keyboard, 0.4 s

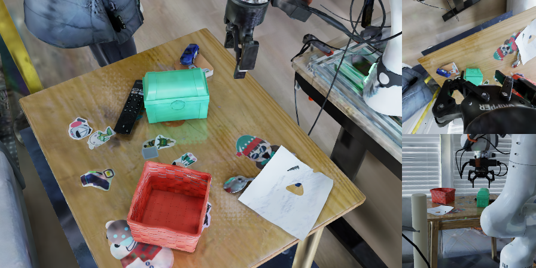R 71 651 706, -12 99 -3, 17 -1 -99, 87. Camera 783, 0 78 62, 100 -1 0

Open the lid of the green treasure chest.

> a68 r2 s2 k1 e2 j4
